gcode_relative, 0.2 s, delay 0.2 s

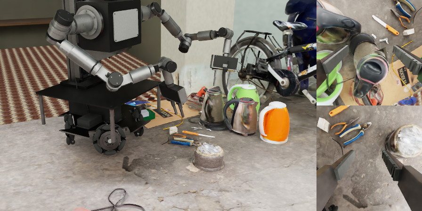R 441 72 235, 15 31 -94, 91 -41 1, 46. L 506 518 286, -3 -24 -97, -82 -55 16, 76. Base. Camera 1185 -1516 919, -45 82 -34, 88 48 0

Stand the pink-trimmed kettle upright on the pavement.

T1 G91 G1 X0.0 Y0.0 Z0.0 A0.0 B0.0 C0.0 S46.5
T2 G91 G1 X-9.0 Y27.5 Z-5.5 A-1.7 B-1.4 C-3.9 S76.3
